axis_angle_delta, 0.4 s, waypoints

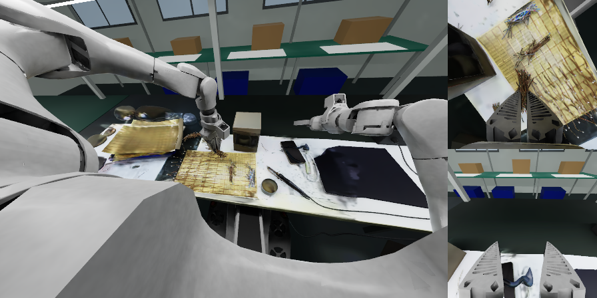R 459 -275 132, 76 1 -65, 2 -100 0, 119. L 300 193 57, 0 0 -100, -85 53 0, 12. Base. Head 11 49. Camera -122 37 569, 64 17 -75, 16 -98 -9

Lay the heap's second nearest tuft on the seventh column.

right position: 0.0 0.0 0.0; gripper: 12.0
left position: -4.4 -5.8 0.5; rotation: 0.00 -0.01 -1.00 25.7; gripper: 0.7
base: 0.0 0.0 0.0
